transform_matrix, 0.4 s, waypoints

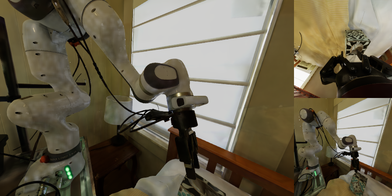R 305 -431 205, -15 -48 -87, 93 22 -29, 60. Camera 57 -511 450, 60 77 -22, 80 -60 8
matrix: -0.328 0.932 -0.154 0.305 0.852 0.221 -0.476 -0.431 -0.409 -0.287 -0.866 0.205; gripper: 0.060

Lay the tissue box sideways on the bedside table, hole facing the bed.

matrix: -0.326 0.933 -0.153 0.306 0.849 0.217 -0.482 -0.435 -0.416 -0.286 -0.863 0.206
